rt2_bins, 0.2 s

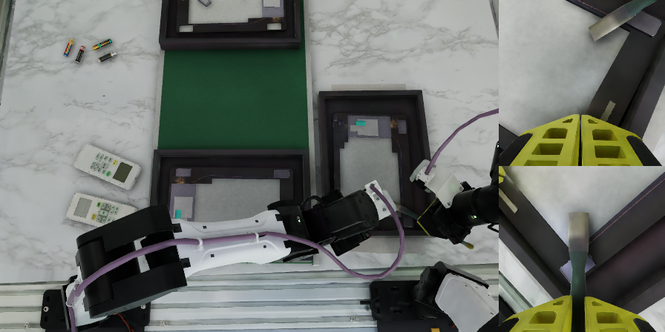R 141 -308 57, 3 35 -93, 68 -69 -24, 8. L 155 -189 35, 27 -58 -76, -91 -42 0, 0. Camera -1 -2 856, 30 2 -95, -2 -100 -3

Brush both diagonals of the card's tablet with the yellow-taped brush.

0 124 126 127 129 127 128 255 128 128 128 128 127 129 255
